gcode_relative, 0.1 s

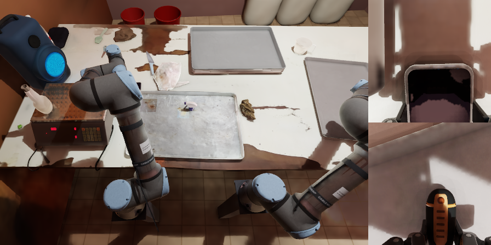R 363 -1021 18, 0 -1 -100, 48 88 -1, 34. L 726 388 6, 0 0 -100, 100 3 0, 77. Camera -147 48 1024, 50 -3 -87, -5 -100 0

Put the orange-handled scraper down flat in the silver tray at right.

T1 G91 G1 X-0.5 Y0.0 Z-1.0 A0.0 B0.0 C0.0 S5.2
T2 G91 G1 X0.0 Y0.0 Z0.0 A0.0 B0.0 C0.0 S37.2
